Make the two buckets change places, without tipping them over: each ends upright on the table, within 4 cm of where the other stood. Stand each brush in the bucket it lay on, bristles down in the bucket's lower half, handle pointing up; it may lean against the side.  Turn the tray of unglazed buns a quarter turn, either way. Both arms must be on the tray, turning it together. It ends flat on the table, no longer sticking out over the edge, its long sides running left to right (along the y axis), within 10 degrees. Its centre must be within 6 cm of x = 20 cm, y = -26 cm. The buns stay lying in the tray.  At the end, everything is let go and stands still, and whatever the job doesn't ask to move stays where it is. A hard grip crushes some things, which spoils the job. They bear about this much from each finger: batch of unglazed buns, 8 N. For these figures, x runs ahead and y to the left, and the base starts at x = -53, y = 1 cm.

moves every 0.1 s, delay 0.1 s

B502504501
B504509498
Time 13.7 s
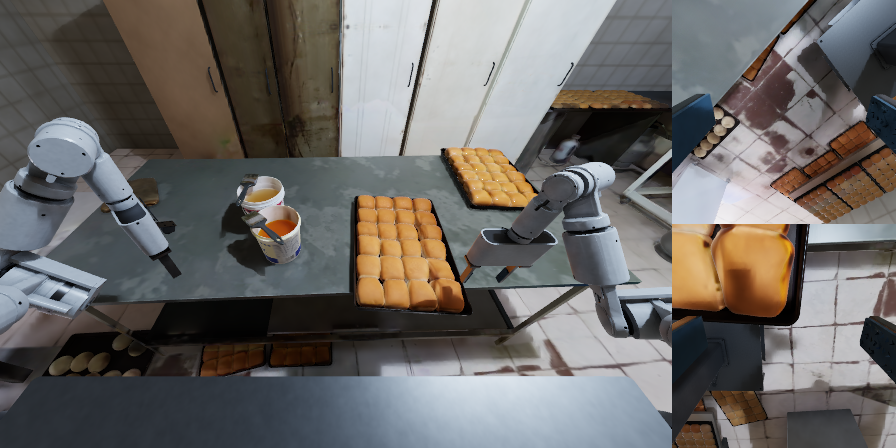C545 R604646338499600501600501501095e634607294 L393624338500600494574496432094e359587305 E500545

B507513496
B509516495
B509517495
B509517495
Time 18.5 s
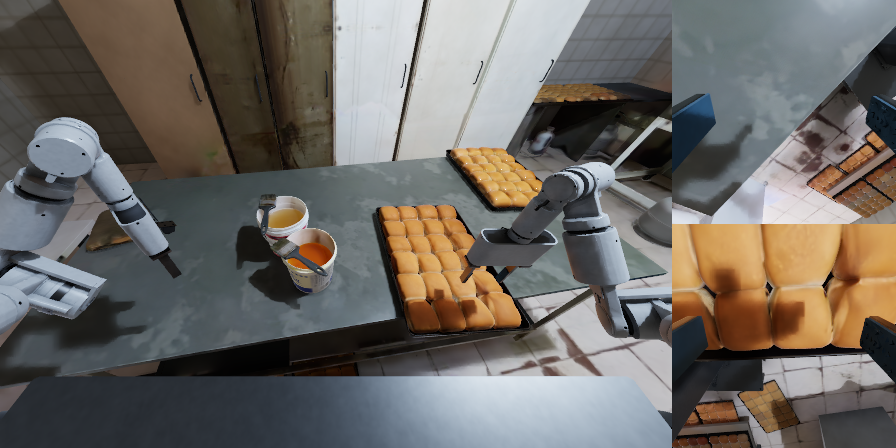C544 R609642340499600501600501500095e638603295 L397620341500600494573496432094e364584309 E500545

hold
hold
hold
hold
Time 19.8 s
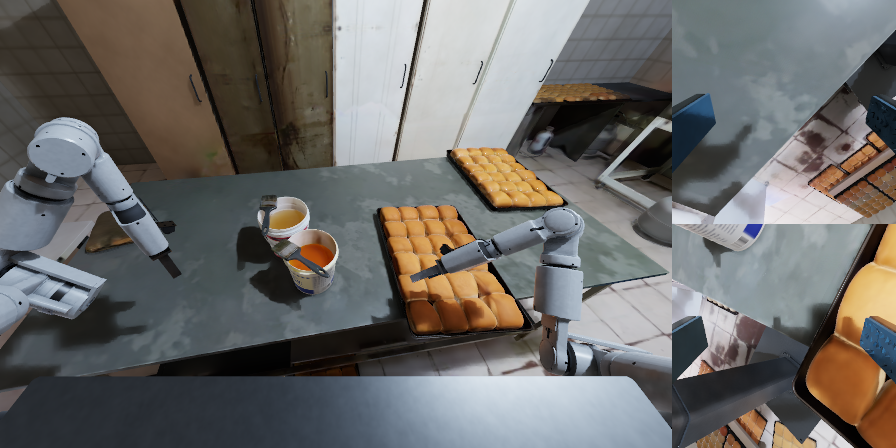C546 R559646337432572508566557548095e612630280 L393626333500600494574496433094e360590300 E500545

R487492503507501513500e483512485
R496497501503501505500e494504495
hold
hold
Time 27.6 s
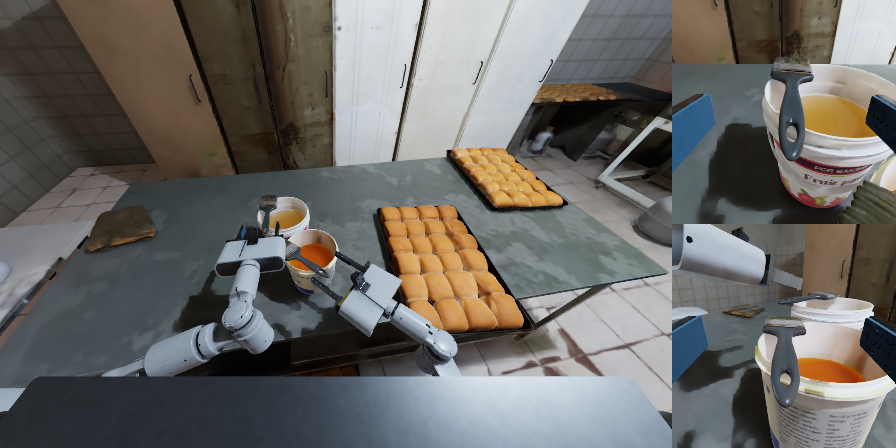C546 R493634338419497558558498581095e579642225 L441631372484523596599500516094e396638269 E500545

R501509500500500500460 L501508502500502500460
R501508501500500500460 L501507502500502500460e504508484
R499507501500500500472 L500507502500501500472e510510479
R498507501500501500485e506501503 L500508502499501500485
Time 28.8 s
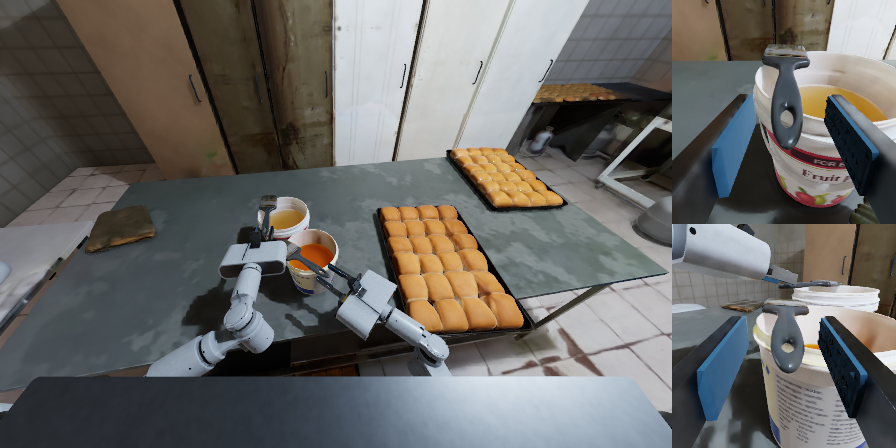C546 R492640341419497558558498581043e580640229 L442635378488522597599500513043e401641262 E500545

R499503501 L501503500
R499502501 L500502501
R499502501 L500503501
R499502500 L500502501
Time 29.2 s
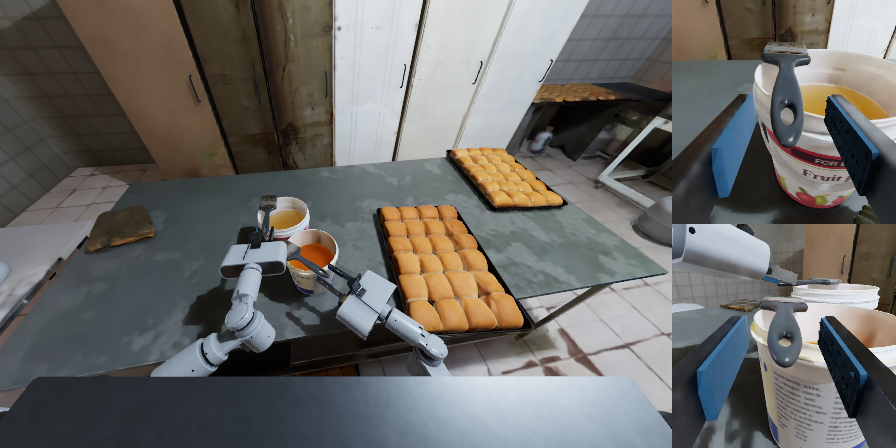C546 R491642342419497558558498581043e581641231 L442637378488523597599500513043e403641259 E500545

R499502500 L500502501
R499502501e506501502 L500502501e505501495
R500502501e506501503 L500502501e505501495
R500502500 L500503501
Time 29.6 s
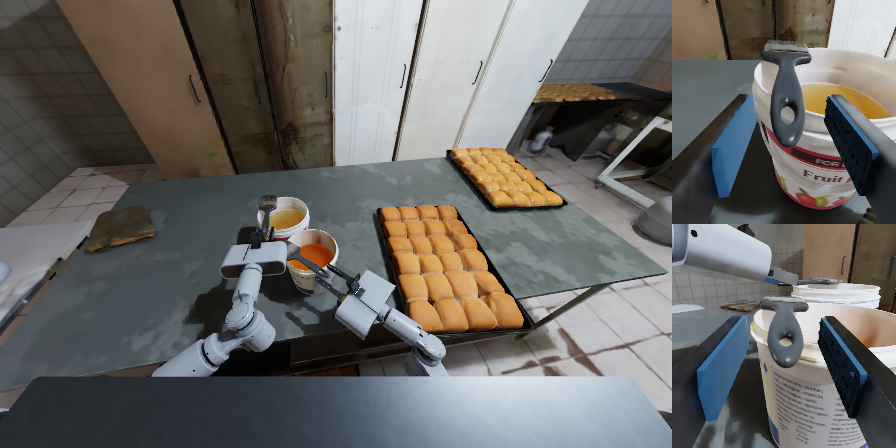C546 R491642342419497558558498581043e581641231 L442637379488522597599500513043e403642258 E500545

R499502500 L499503501
R499502501 L500502501
R499502501 L500502501
R499502501 L500502501
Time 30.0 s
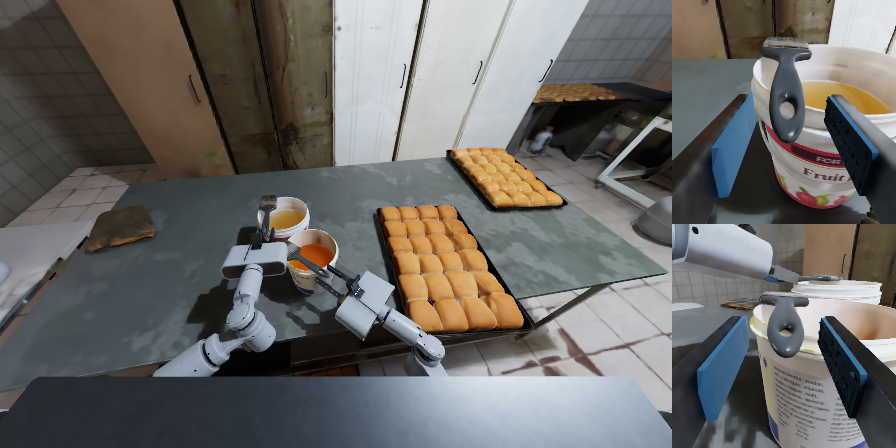C546 R491644342419497558558498581043e582641232 L442638379488523597599500513043e404642258 E500545

R499502500 L500502501
Re505501501
Re506501502
hold
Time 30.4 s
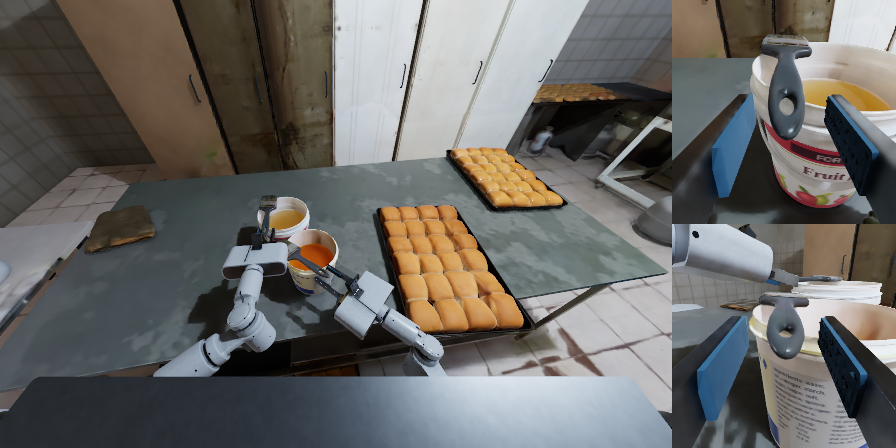C546 R490644343419497558558498581043e582641232 L442639379488523597599500513043e404642258 E500545

hold
hold
R500500500500500500460 L500500500500500500460
R500500500500500500460 L500500500500500500460
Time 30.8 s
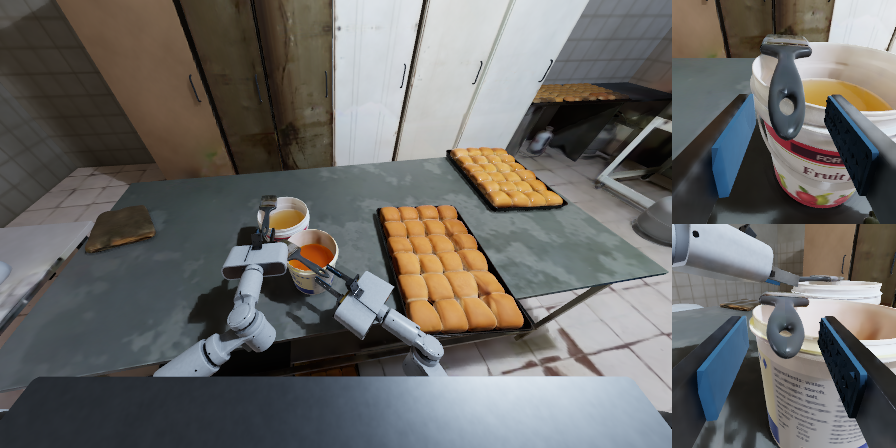C546 R490644343419497558558498581037e582641232 L442639379488523597599500513037e404642258 E500545

R500500500500500500469 L500500500500500500468
R500500500500500500479 L500500500499500500480
R500500500500500500479 L500499500500500500480
R500500500500500500479 L500500500500500500480
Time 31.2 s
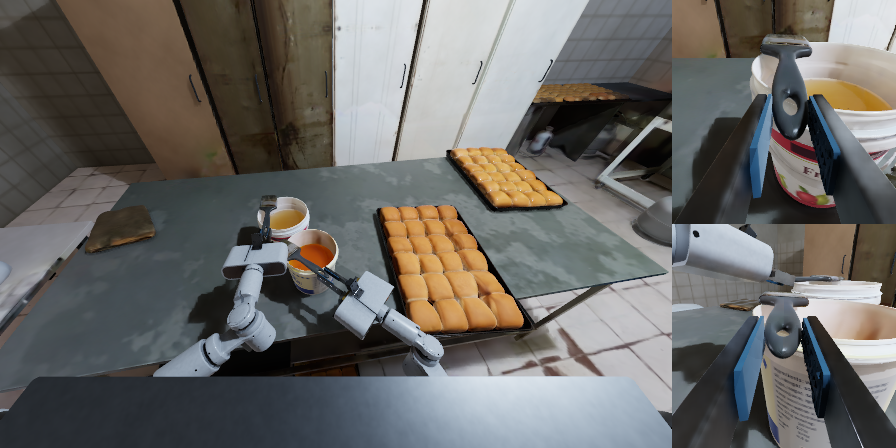C546 R490644343419497558558498581022e582641232 L442639379488523597599500512021e404642258 E500545

hold
hold
hold
hold
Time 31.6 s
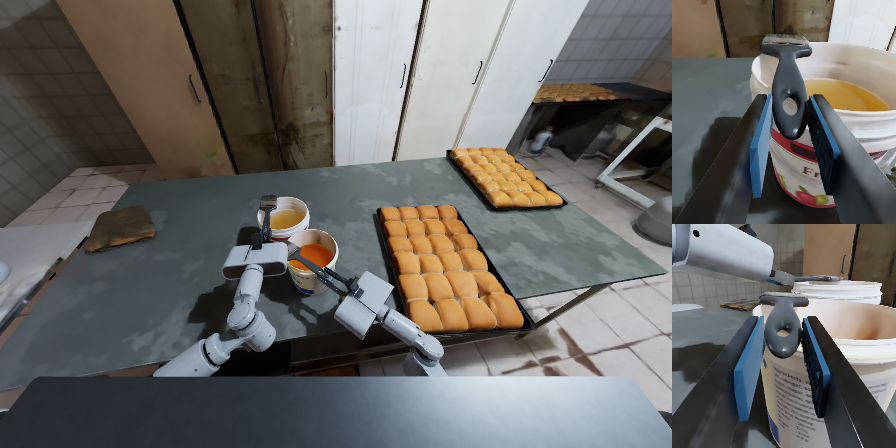C546 R490644343419497558558498581022e583641232 L442639379488523597599500512021e404642258 E500545

R503495501 L501495499
R505490503499499499490 L502489498
R506488503 L502487498499500500490
R505489502 L502489499
R507492503499498499490 L505491497498501499490
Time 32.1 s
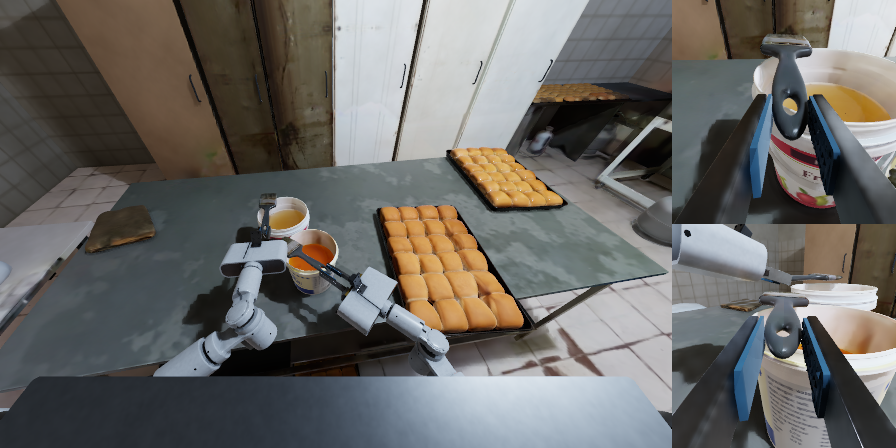C546 R492640344418498557557499582022e587642235 L443636379488524596599501513021e405641259 E500545

R509493505498497498490 L507492495
R511493506499497497490 L508492495498501499490
R510494505500498497490 L507493496497501500490
R510495506500498497490 L508493495497501500490
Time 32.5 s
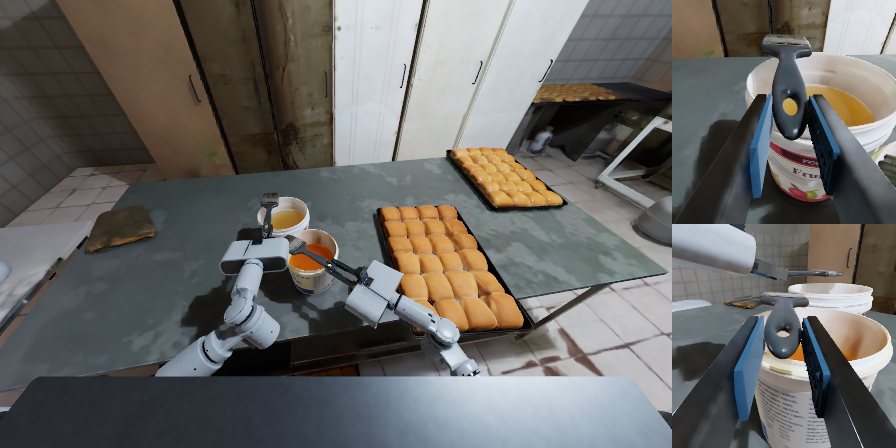C546 R496637346416502555555499584022e595643240 L445632377489527596599501511021e408641259 E500545

R511495506499497498490 L509494494497501499490
R512495506499497497490 L510495494496501499490
R511496506499497497490 L509495494497501499490
R510496507499497497490 L509494495496501499490
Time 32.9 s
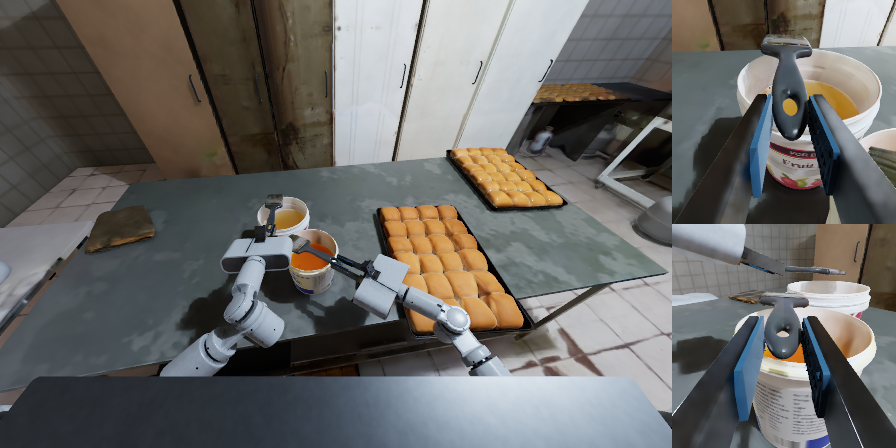C546 R500635347414506551551499586022e602642247 L449630375491532594600500509021e413640261 E500545

R511496507498497496490 L509495496493501500490
R512495507498497495490 L509494496493501499490
R510496506499497496490 L508494496494501499490e509492516
R507494507496498492490 L505495500490501499490e509487526
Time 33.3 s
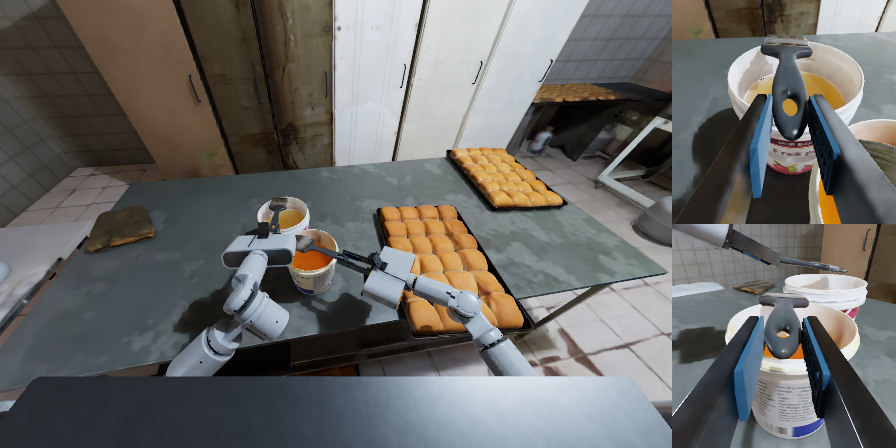C546 R504634350412512546547499588022e609640256 L453628373492540591600501508021e419638265 E500545

R506493508493498487490 L502494503486501499490
R504492508495497484490 L500494503485501498490
R501493506494497484490 L498496503485502498490e503476538
R501493506494498484490e500475547 L497497503485503499490e494474542
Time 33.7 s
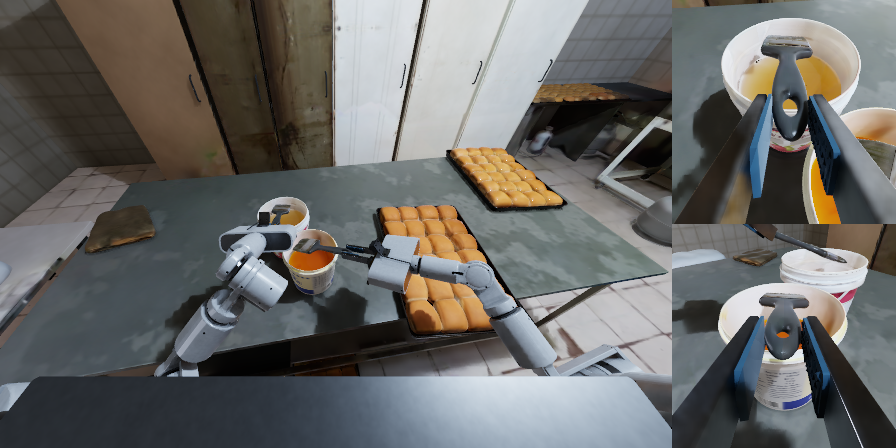C546 R507632353415533541543500590022e614634270 L453627373495558581600501506021e425630277 E500545

R500493505494497484490e497471548 L496496504486504500490
R500493505494496484490 L497497505486504500490
R499493506494497484490 L497499505485504500490e493471534
R497495506494497484490 L498500506485504500490e486469535
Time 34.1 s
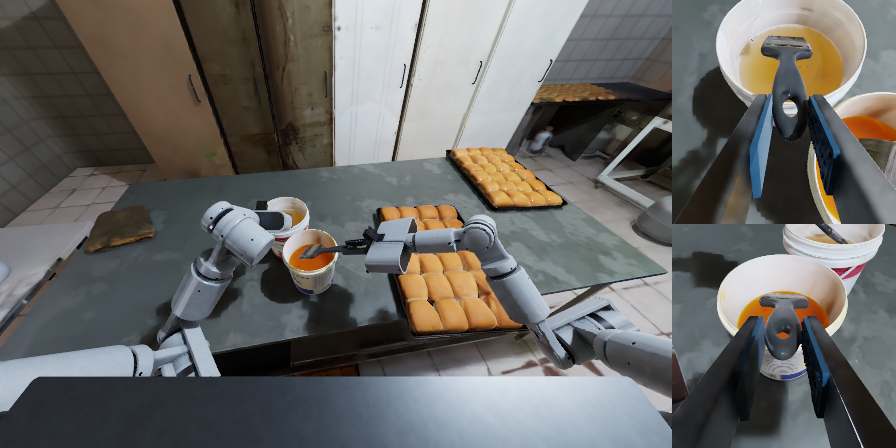C546 R507630355424556533539499592022e611622289 L452626375500575567600501500021e424620291 E500545

R495496505494496485490 L496501507485504500490
R494498505494497485490 L498503508485503500490
R493500505494497484490 L499504509485503501490e489466526
R491502504495497485490 L500505509487503501490e484466525
